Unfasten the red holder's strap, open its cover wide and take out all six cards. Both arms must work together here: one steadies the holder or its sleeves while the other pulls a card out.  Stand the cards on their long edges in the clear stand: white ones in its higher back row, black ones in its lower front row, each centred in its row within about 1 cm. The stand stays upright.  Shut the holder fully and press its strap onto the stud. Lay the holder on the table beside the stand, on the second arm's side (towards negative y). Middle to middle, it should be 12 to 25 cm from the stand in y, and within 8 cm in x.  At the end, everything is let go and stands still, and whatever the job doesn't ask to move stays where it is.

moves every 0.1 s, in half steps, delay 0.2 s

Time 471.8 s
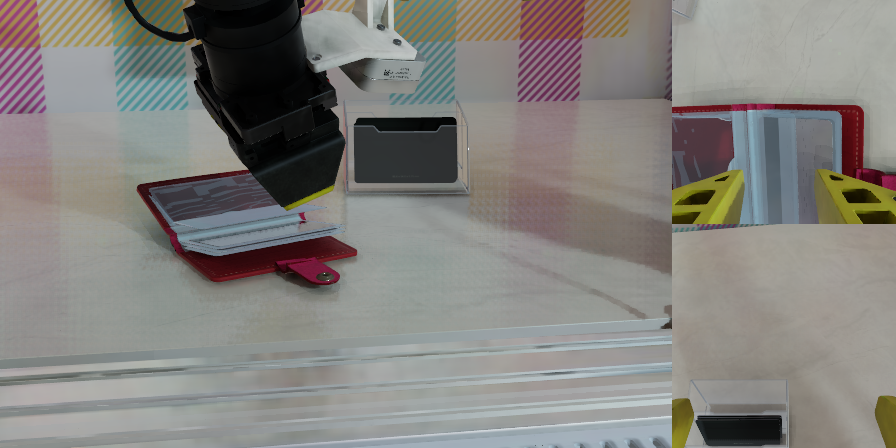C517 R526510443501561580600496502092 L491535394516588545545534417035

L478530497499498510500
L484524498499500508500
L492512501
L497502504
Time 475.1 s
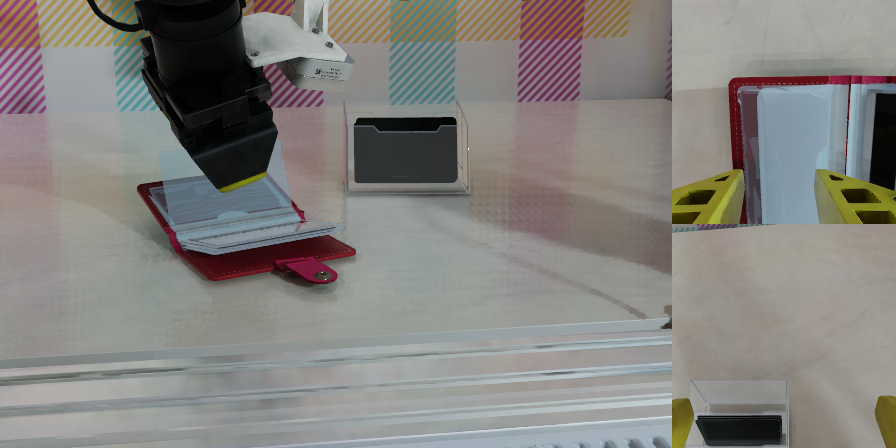C517 R526510443501560580600496502092 L478535408510589544547535419035

L508508517476508483500
L510514514478510485500
L513516510480510485500
L518516504482510483500
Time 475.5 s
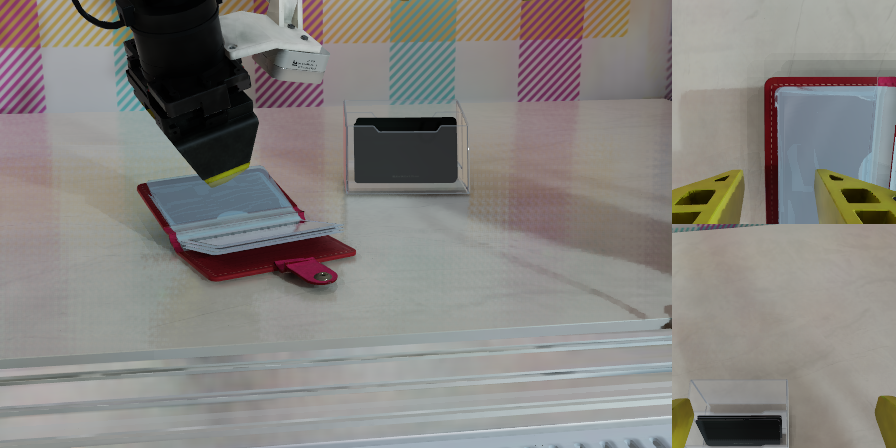C517 R526510443501560580600496502092 L474538413514592537549526417035

L520512503482508483500
L524502503488508484500
L528492504492506485500
L529474498496506487500
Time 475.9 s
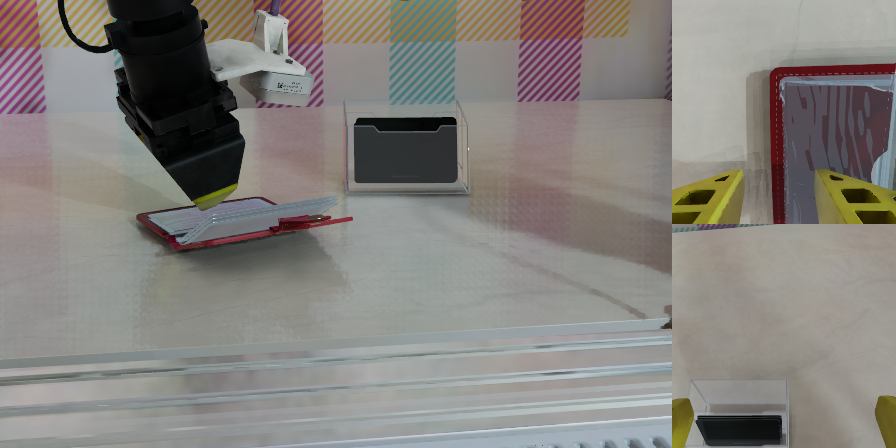C517 R526510443501560580600496502092 L473542414516594530548519415035

L529460494495506489500
L532444488494506487500
L533430480490504486500
L529436480490504486500
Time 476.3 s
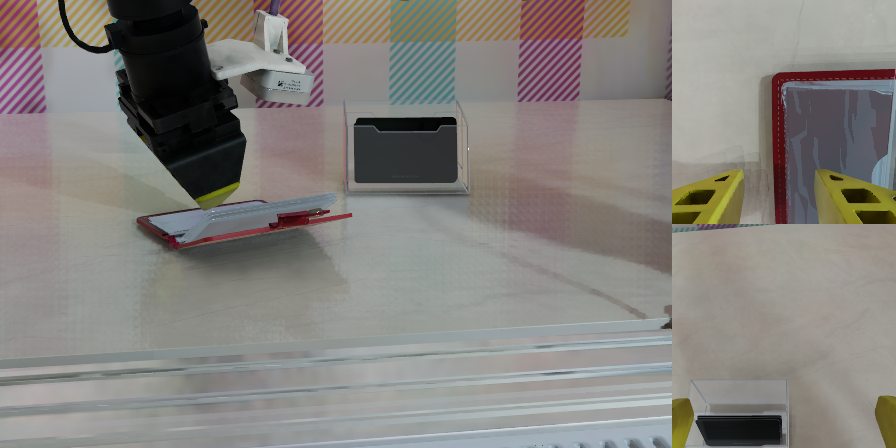C517 R526510443501560580600496502092 L473541414517594529548517414035

L527444482494504487500
L527454484496504485500
L526460486496502487500
L526458487498502486500
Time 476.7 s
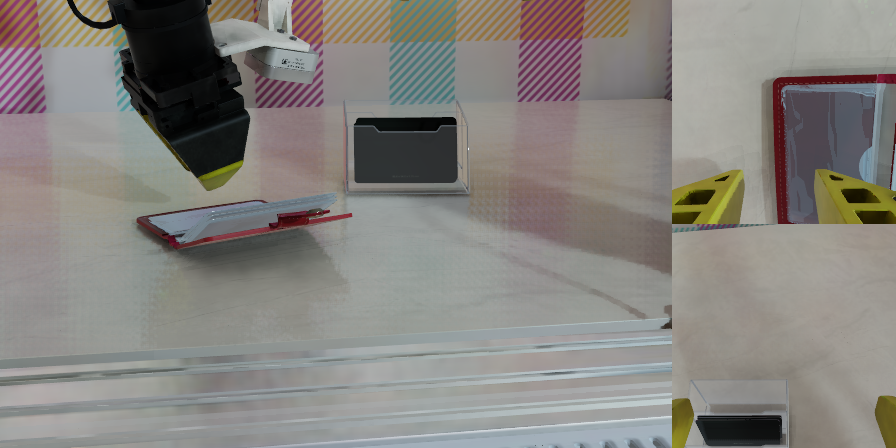C517 R526510443501560580600496502092 L474538414518595526548515413035

L528458490498502486500
L525462493500502488500
L518474499499500490500
L506492497
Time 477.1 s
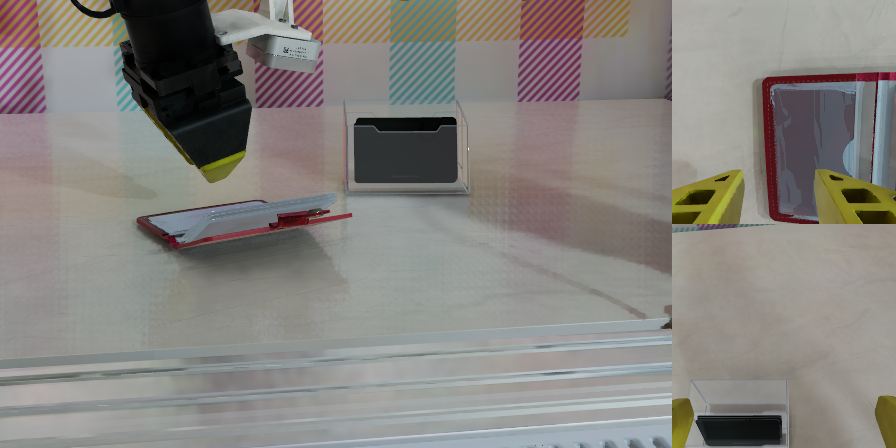C517 R526510443501560580600496502092 L476534413522594525547512413035

L499504496
L498504498
L498504500
L498502502
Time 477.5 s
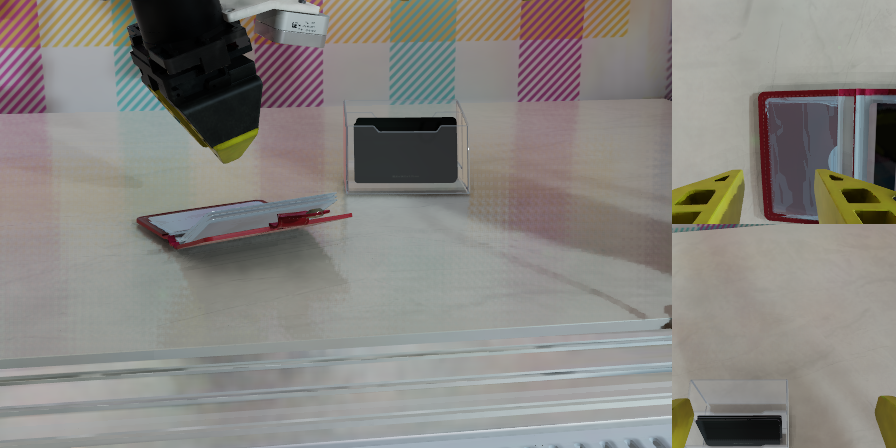C517 R526510443501560580600496502092 L477533412524594524548510413035

L498502502
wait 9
L502496484503502492535
L504488468507504481535
L508482455508504473518
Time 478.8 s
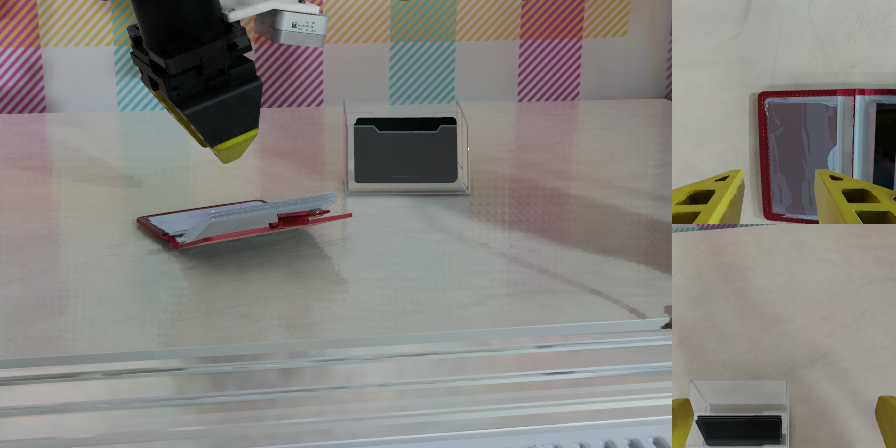C517 R526510443501560580600496502092 L477533412524594524548510413043

L517472454511504463500
L528476459513504461524
L530484458513504461524
L530490472510504469512
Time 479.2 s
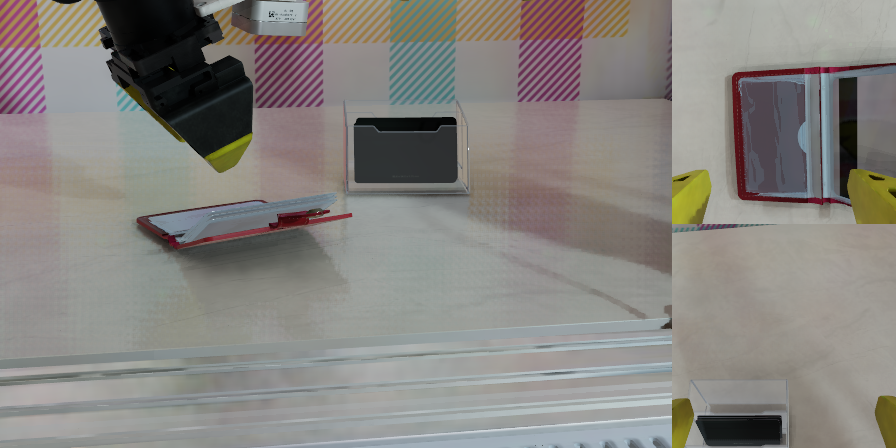C517 R526510443501560580600496502092 L476531404533591526547508412075

L532490476512504471500
L533488482512502473500
L529490478512502473500
L527486482512502475500
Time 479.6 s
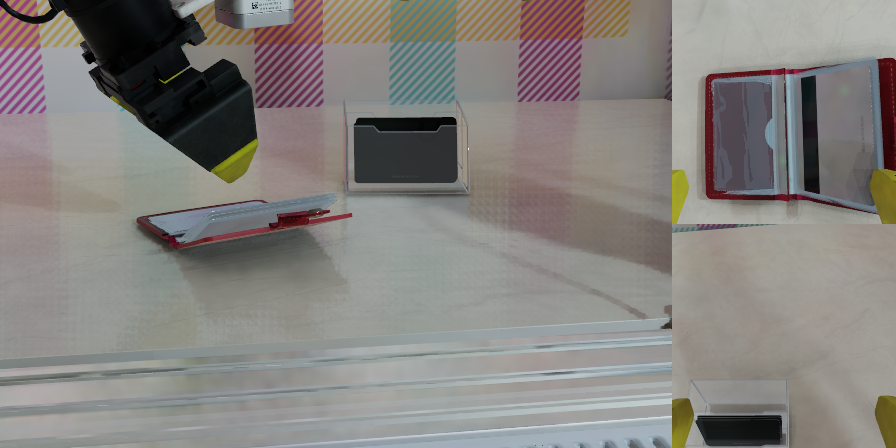C517 R526510443501560580600496502092 L477532397545584530548506412092

L523486491509502481500
L521492497508502483500
L520500499508502485500
L517508494506504487500
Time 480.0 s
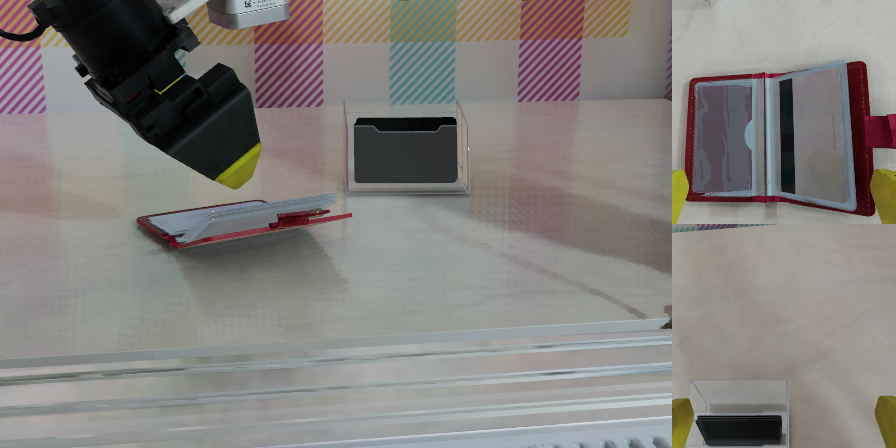C517 R526510443501560580600496502092 L478531395550580532548505412092

L517508494506504487500
L518502499508504487500
L518498499508502487500
L518494501506502489500
